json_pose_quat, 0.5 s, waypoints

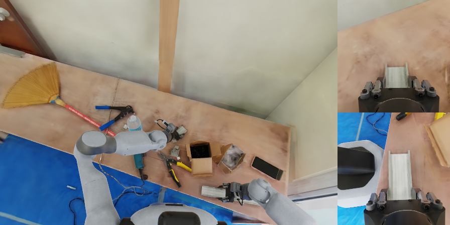R 206 -262 21, 6 42 -90, 99 -13 0, 50. L 575 -60 13, 48 -49 -73, -71 -70 0, 50. Camera 64 30 1242, 46 0 -89, 3 -100 2
{"right": {"position": [0.206, -0.262, 0.021], "rotation": [0.143, -0.734, -0.642, -0.166], "gripper": 0.050}, "left": {"position": [0.575, -0.060, 0.013], "rotation": [0.140, 0.857, -0.361, 0.339], "gripper": 0.050}}

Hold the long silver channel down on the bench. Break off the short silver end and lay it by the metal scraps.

{"right": {"rotation": [0.143, -0.734, -0.642, -0.167], "gripper": 0.008}, "left": {"position": [0.575, -0.060, 0.012], "rotation": [0.139, 0.857, -0.362, 0.339], "gripper": 0.008}}
